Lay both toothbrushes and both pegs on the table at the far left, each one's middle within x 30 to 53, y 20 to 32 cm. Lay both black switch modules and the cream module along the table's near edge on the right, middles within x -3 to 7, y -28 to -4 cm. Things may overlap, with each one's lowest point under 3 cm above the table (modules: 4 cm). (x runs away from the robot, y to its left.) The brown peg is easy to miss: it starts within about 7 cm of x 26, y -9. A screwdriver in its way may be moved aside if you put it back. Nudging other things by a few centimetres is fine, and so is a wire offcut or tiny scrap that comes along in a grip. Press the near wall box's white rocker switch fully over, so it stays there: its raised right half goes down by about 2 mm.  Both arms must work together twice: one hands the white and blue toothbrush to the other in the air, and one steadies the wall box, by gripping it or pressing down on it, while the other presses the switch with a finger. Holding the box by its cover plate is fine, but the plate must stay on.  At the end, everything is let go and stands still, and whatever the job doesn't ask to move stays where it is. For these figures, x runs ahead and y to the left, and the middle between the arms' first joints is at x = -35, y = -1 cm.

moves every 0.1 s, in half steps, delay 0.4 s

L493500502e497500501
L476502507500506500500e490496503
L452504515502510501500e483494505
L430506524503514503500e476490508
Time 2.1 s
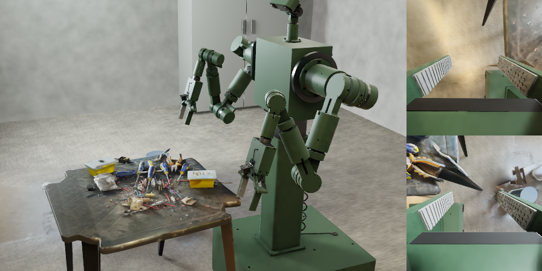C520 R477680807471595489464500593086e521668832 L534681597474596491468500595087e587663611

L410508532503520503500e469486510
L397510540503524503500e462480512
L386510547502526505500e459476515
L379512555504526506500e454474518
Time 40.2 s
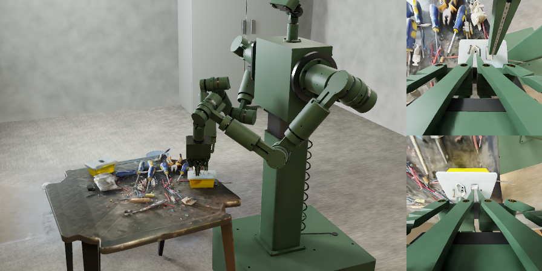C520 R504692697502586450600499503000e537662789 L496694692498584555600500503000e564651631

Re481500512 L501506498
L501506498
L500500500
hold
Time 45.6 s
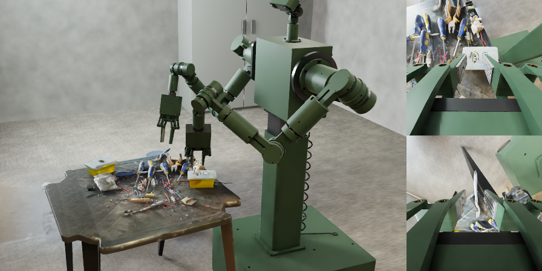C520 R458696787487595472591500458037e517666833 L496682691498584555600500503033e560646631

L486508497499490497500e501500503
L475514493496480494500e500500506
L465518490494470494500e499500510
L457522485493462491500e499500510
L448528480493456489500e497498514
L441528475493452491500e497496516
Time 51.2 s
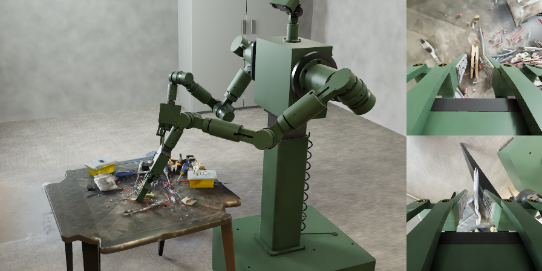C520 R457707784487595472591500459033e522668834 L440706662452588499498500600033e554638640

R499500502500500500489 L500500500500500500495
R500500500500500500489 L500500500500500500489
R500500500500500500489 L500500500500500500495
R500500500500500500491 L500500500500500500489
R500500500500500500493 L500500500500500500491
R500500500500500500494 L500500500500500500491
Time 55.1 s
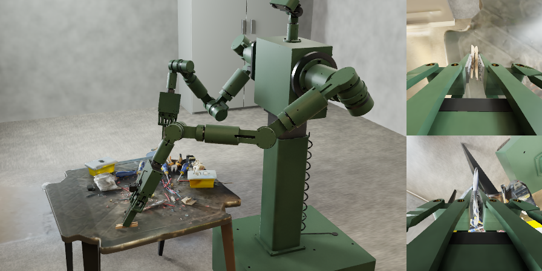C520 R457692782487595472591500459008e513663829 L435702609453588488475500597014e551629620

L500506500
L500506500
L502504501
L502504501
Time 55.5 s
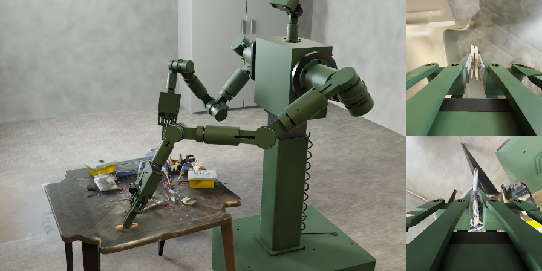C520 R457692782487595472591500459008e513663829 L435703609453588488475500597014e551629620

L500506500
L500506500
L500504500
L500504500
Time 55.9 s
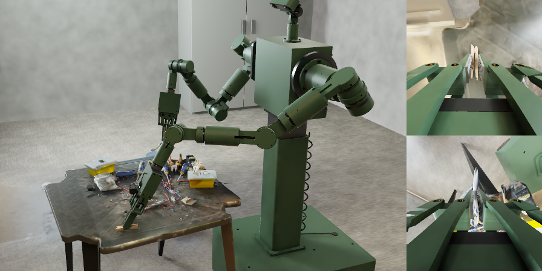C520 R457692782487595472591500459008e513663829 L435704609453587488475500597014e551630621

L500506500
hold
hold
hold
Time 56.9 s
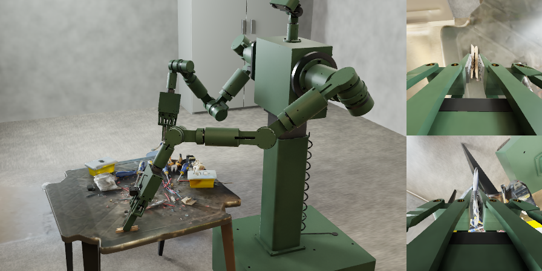C520 R457692782487595472591500459008e513663829 L435705609453588488475500597014e551630621

hold
hold
hold
L502480501
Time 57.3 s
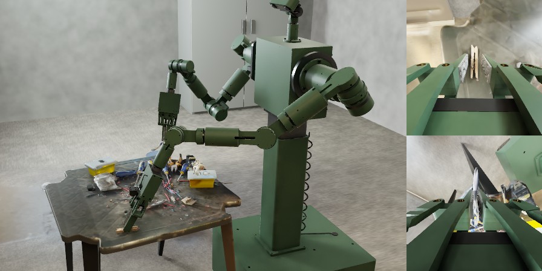C520 R457692782487595472591500459008e513663829 L435705609453588488475500597028e551630621

L504462501
L503446499
L501438498
L498462499
L498490499
L500500500
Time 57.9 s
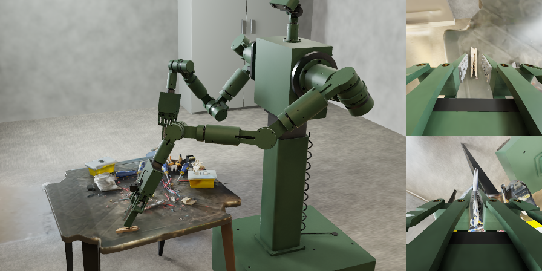C520 R457692782487595472591500459008e513663829 L436700609453588488475500597028e551630620

hold
L502496511500504500500e502504501
L505492546499518497500e501504504
L513486589500534494500e499502510
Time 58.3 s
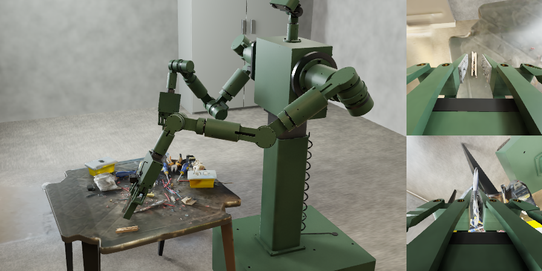C520 R457692782487595472591500459008e513663829 L436694609453588488475500597028e551628620

L523478629501550492500e497504514
L535470661503564492500e498506516
L553464680502574494500e500508517
L574460687499580496500e500508519
L593460683499584497500e499506521
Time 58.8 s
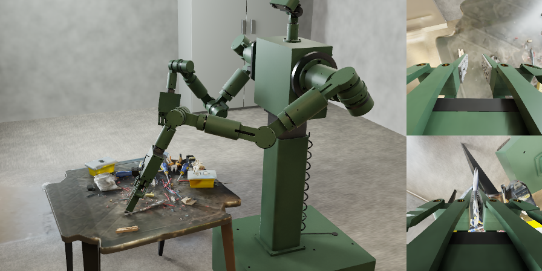C520 R457692782487595472591500459008e513663829 L438691623455589497494500600028e551629621

L604460670500584500500e500506519
L607462643502580501500e500504519
L600468614501568503500e498504516
L580476581501552503500e500504511
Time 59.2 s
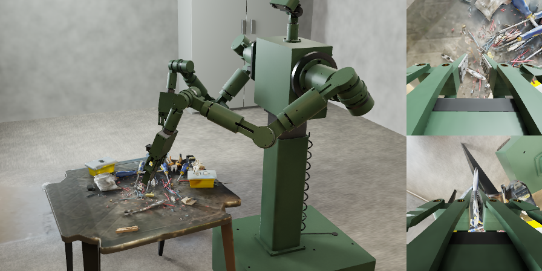C520 R457692782487595472591500459008e513663829 L452683661464591521549499587028e550630625

L548486544499532502500e499500508
L516494516499510502500e499500504
L503498503
hold
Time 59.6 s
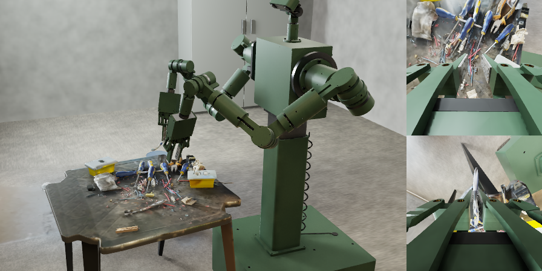C520 R457692782487595472591500459008e513663829 L473676689480591537588500548028e550631628

hold
hold
R500500487498496499500e498498495
R499500453497488497500e488492475
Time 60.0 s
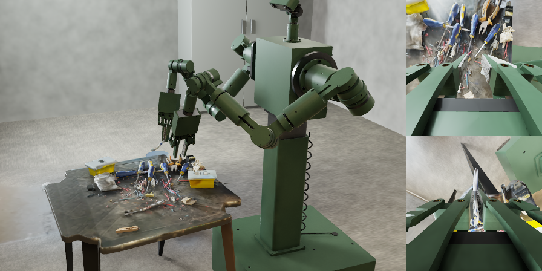C520 R457692782487595472591500459008e513663829 L478675693483591539592501540028e550631629

R498496408497476497500e475482449
R501492369494464498500e468470427
R510486345494456498500e467460414
R521480331494452498500e464446403
R530472330496450499500e470436398
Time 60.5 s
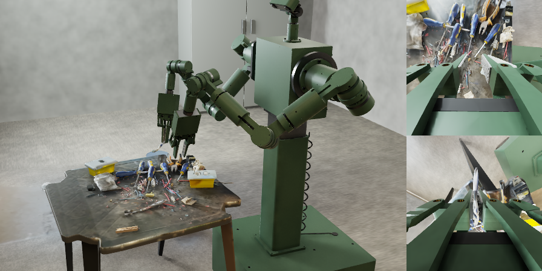C520 R457692775491595470594498466008e511662825 L478675693483591539592501540028e550631629

R537470339499450502500e476428400
R542470356502454505500e484428407
R544472382504460506500e493430417
R539476408504466506500e500440432
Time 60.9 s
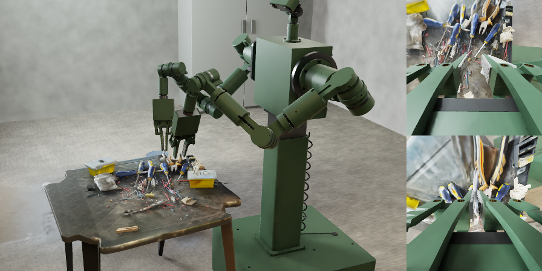C520 R460689741503594465600496499008e505653807 L478675693483591539592501540028e550631629

R529484434502474505500e502454452
R518490462503486503500e503472473
R507496487e501490490
hold
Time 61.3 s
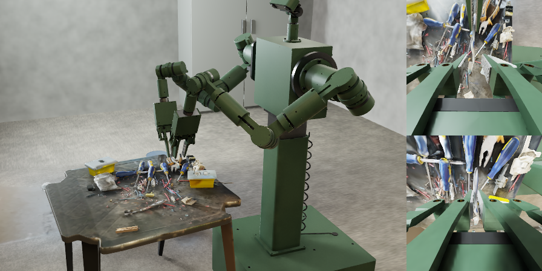C520 R468684713512594469595498531008e502639789 L478675693483591539592501540028e550631629

hold
hold
hold
L499506502500500500505
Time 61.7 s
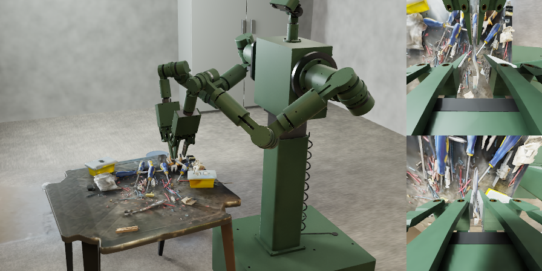C520 R472682706512595472592500539008e502633783 L478675693483591539592501540028e550631629

L498512506500500500505
L498514506500500500505
L498512506
L498510506
L499508504
L499508504
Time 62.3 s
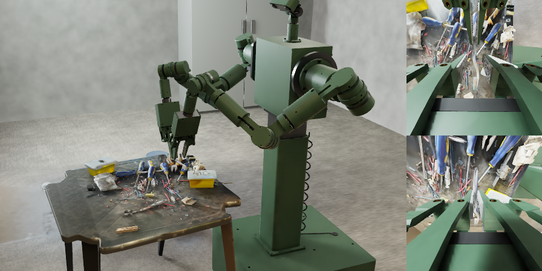C520 R472682706512595472592500539008e502633783 L477676694483591539592500540032e550632629

L499506504
L499506504
L499506504
L499506502
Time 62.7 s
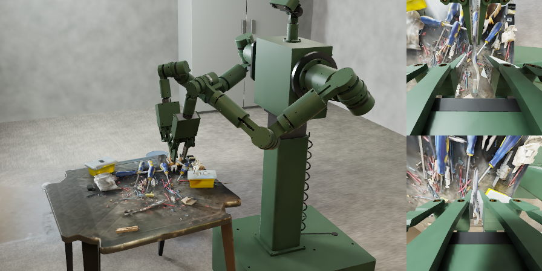C520 R472682706512595472592500539008e502633783 L477678695483591539592500540032e551633630

L499504502
L499504502
L499504502
L499504504
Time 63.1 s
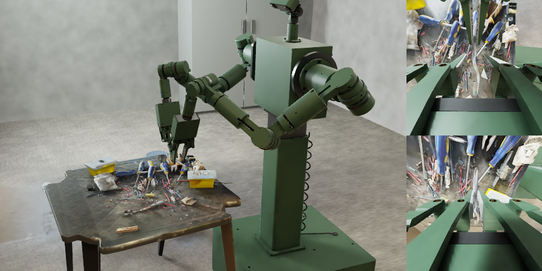C520 R472682706512595472592500539008e502633783 L477680695483591539592500540032e551633630

L499504504
L499504502
L499504502
L499504502
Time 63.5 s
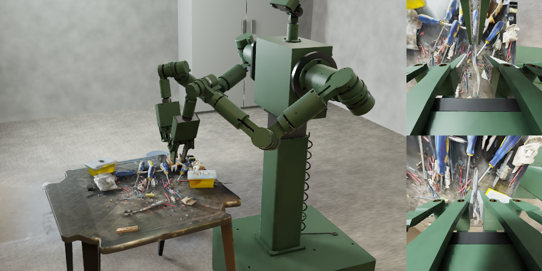C520 R472682706512595472592500539008e502633783 L476681696483591539592500540032e551633630

L499504502
L499504504
L499504504
hold
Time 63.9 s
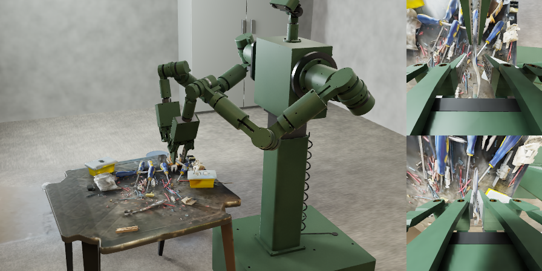C520 R472682706512595472592500539008e502633783 L476682696483591539592500540032e551633631

hold
hold
hold
hold
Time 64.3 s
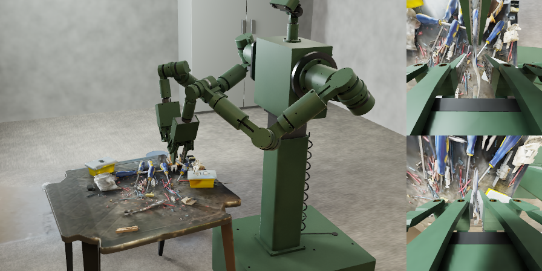C520 R472682706512595472592500539008e502633783 L476682696483591539592500540032e551634631

L500500500500502500495
L500500500500502500495
L500500500500500500495
L500500500500500500489
L500500500501500498495
L500500500500500500489
L500500500500500500491
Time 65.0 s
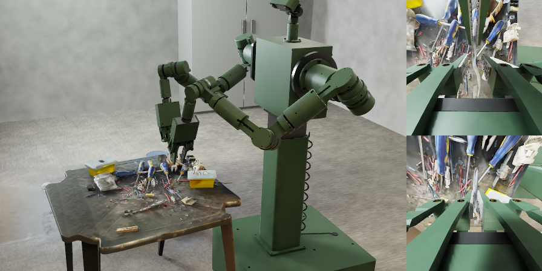C520 R472682706512595472592500539008e502633783 L476683697483591539592501539027e551633631

L503502499500500500495
L500500500500500500494
L500500500500500500495
L500500500500500500495
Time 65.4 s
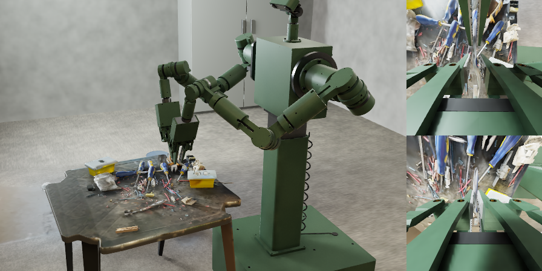C520 R472682706512595472592500539008e502633783 L476682697483591539592500539014e551633631

L500500500500500500505
hold
hold
hold
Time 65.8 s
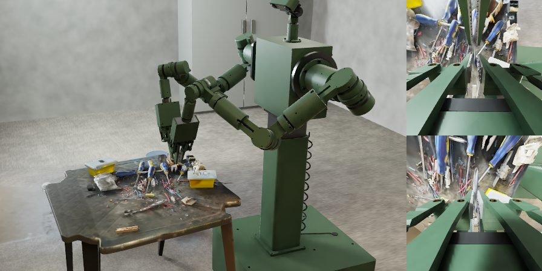C520 R472682706512595472592500539008e502633783 L476683697483591539592500540011e551634631

R500500500500500500528
R500500500500500500528
R500500500500500500522
R500500500500500500506
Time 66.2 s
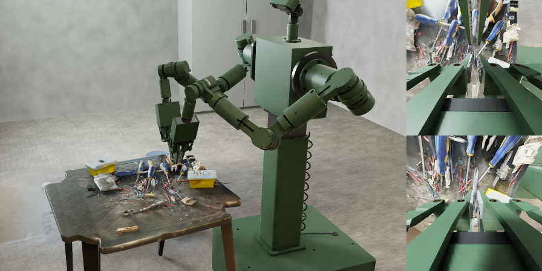C520 R472682706512595472592500539008e502633783 L476683697483591539592500540011e551634631

hold
hold
hold
R498482506
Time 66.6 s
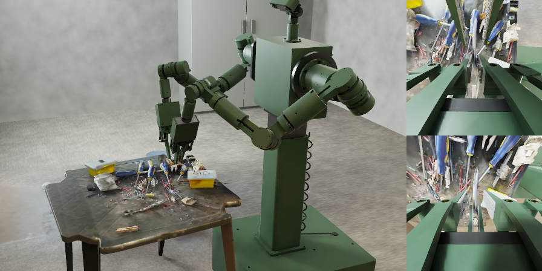C520 R472682706512595472592500539033e502632783 L476683697483591539592500540011e551634631

R495462513
R486444527
R480436538
R488462523
R496490505
hold
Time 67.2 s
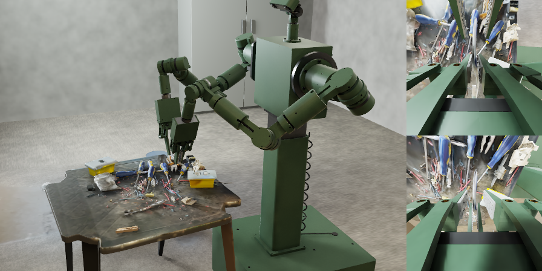C520 R471677709513595472592499540033e501631783 L476683697483591539592500540011e551634631

hold
L494502492500496500500e501500498
L481510470499482497500e503504492
L464518441498464495500e505506487
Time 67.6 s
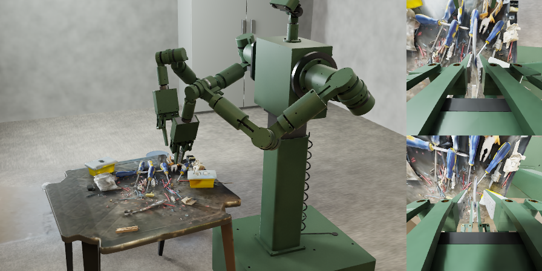C520 R469670713512595472592500539033e498628784 L476683697483591539592500540011e551634631

L448526412498452495500e507510481
L440532386498440495500e510512476
L442536363498430495500e512514472
L445536347497424497500e515516469
L452536335498422499500e515514469
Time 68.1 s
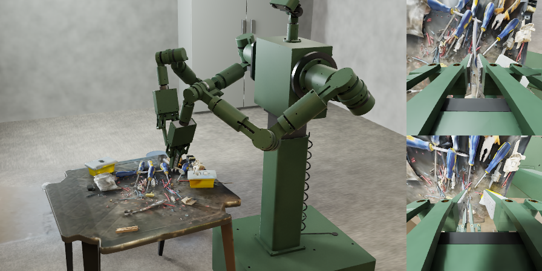C520 R469670713512595472592500539033e498628784 L470685687478591534583499556011e552634629

L461532327497424501500e517514470
L473530329497428501500e514512471
L484524340499432504500e514510473
L493518356498440506500e515510476
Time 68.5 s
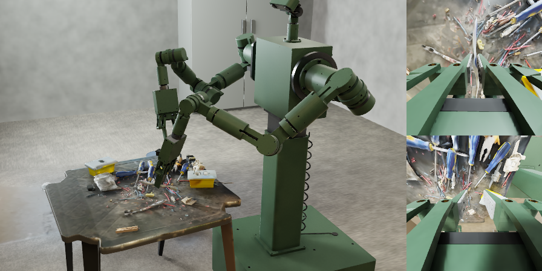C520 R469670713512595472592500539033e498628784 L458692657466593517541498591011e554637623

L500514379498452506500e511508481
L501510411499464504500e509506486
L503506448499480502500e505502491
L502502482499494502500e503502497
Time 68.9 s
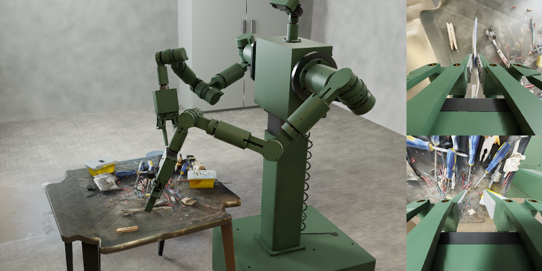C520 R469670713512595472592500539033e498628784 L452698622460592496489500599011e557639618

hold
hold
hold
hold
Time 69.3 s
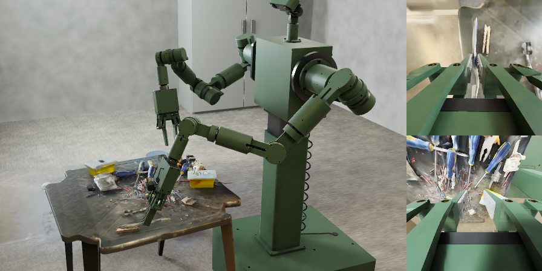C520 R469670713512595472592500539033e498628784 L452700606460591486468500595011e559641615

R494506494496502499500e501508504
R479522482487510495500e501520515
R459540471477518492500e503538527
R441556469472526490500e507548534
R426566476471532492500e511554540
R417570488472534495500e515556543
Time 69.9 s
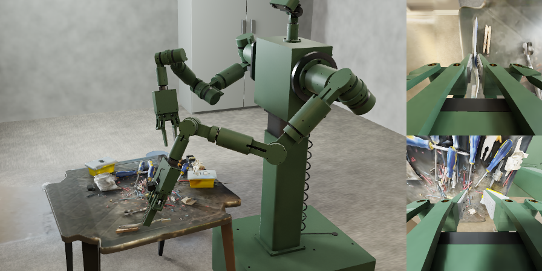C520 R468671711513594469593500537033e498630785 L452700606460590486467500595011e560641615

R419566501476532496500e515548541
R433554510482526496500e512538532
R458534511490516499500e508522520
R485514507496506501500e504510508
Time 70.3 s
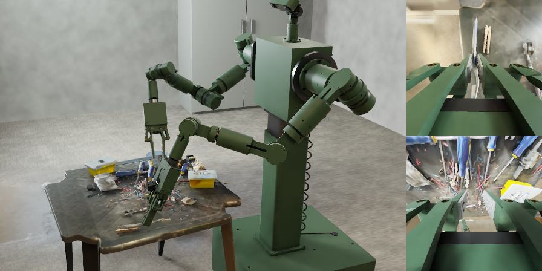C520 R454683705509584447599501517033e500639792 L452700606460590486467500595011e560641615

R497502503
R500500500
hold
hold
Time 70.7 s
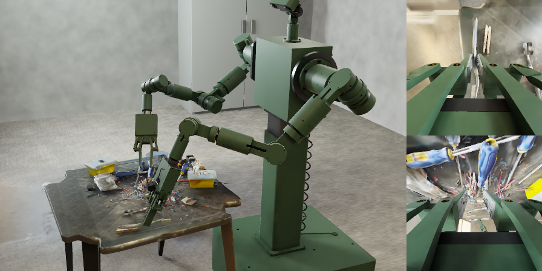C520 R442692706501578437600500501033e502646798 L452700606460590486467500595011e560641615

R498504493500500500495
R498508487500500500495
R500508483500500500495 L500502500
R498508482
R497508484 L500502500
R497508484 L500502500
